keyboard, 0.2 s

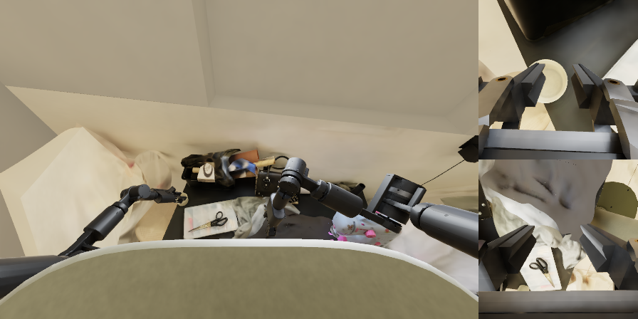R 125 740 272, -6 100 4, 2 4 -100, 55. L -352 892 494, 34 83 44, 81 -1 -59, 34. Base. Camera 982, 0 75 67, 100 0 0

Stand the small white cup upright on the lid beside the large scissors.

R> x1 L> a43 f4 w22 i1 q7 z2
